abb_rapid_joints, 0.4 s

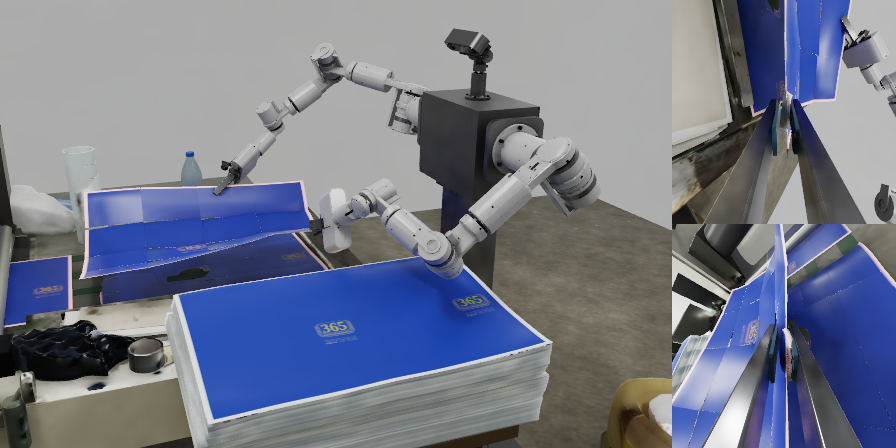R joints 16 39 -57 -64 24 -22 129, 606 -576 235, 76 35 -55, -5 -81 -59, 9. L joints -139 -95 -30 84 119 54 -63, 397 -155 222, 6 -86 -50, -6 -50 86, 9. Camera 985 1615 924, -32 -88 -34, -94 34 0
T_ROB_R: MoveAbsJ [16.1,39.4,-56.6,-64.3,24.4,-21.7,128.6], vmax, fine, tool0;
T_ROB_R: g_MoveTo 9.1;
T_ROB_L: MoveAbsJ [-138.9,-94.6,-29.8,84.2,118.6,53.6,-63.2], vmax, fine, tool0;
T_ROB_L: g_MoveTo 8.9;

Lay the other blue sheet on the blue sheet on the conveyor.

T_ROB_R: MoveAbsJ [13.5,37.3,-55.2,-64.1,23.9,-21.3,125.6], vmax, fine, tool0;
T_ROB_R: g_MoveTo 0.0;
T_ROB_L: MoveAbsJ [-136.9,-97.0,-28.4,81.3,120.7,51.4,-62.2], vmax, fine, tool0;
T_ROB_L: g_MoveTo 0.0;
